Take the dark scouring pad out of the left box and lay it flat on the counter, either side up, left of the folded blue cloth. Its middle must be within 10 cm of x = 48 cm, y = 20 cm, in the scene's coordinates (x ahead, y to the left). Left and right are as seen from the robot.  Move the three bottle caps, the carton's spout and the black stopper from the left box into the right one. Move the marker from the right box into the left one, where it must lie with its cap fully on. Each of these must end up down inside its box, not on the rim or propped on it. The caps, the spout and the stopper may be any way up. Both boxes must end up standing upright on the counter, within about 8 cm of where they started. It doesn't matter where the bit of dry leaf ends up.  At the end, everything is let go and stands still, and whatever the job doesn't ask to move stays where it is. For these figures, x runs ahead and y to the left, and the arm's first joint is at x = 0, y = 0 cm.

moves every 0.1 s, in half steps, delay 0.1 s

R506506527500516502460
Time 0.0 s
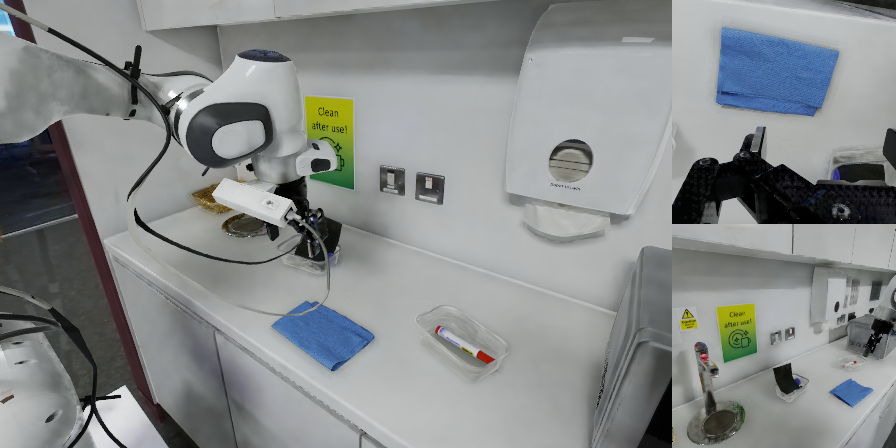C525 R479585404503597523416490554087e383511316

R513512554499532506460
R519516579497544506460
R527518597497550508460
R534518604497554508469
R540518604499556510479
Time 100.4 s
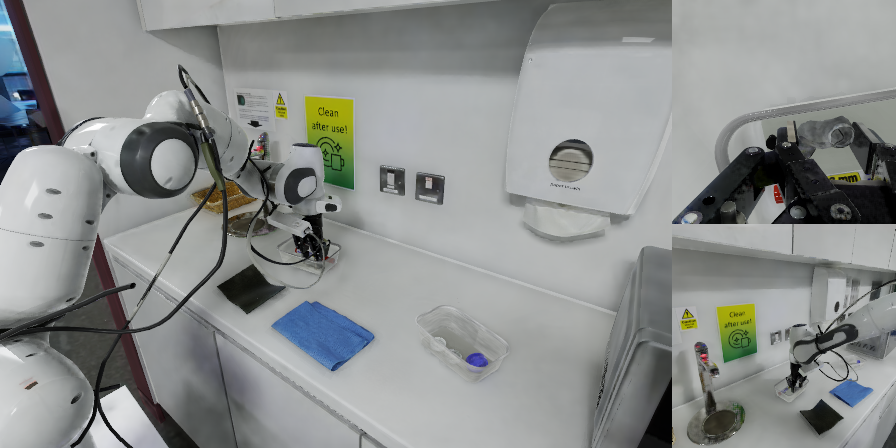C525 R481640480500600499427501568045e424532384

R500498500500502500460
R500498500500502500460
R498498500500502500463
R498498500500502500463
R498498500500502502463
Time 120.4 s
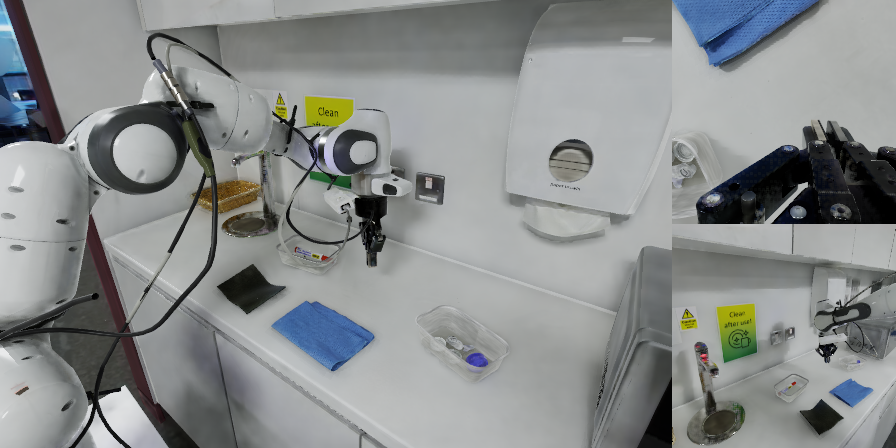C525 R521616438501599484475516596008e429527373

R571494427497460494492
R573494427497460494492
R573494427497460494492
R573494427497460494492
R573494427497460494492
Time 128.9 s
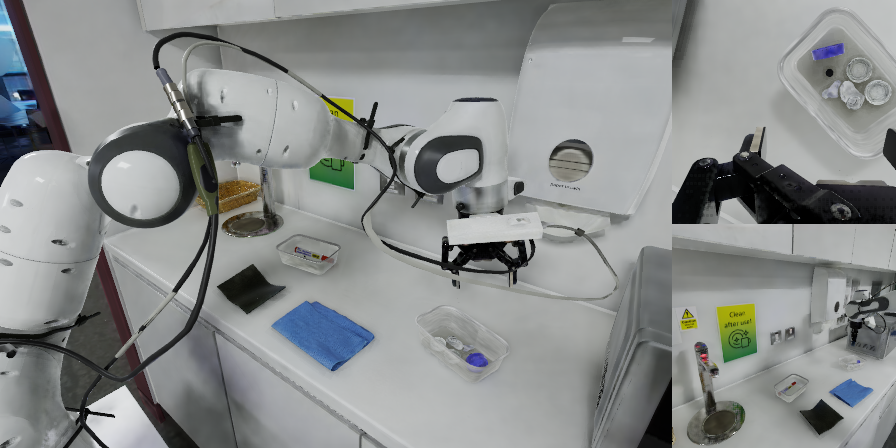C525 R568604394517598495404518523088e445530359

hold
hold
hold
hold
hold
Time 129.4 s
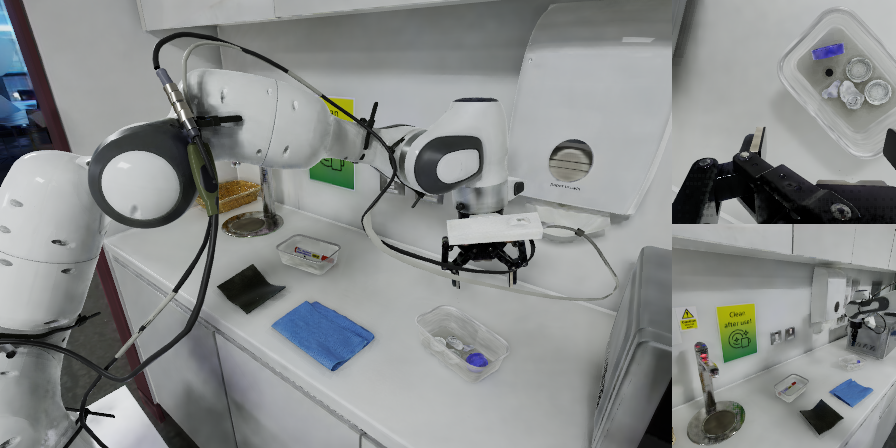C525 R568604395517598495404518523088e445530358

done
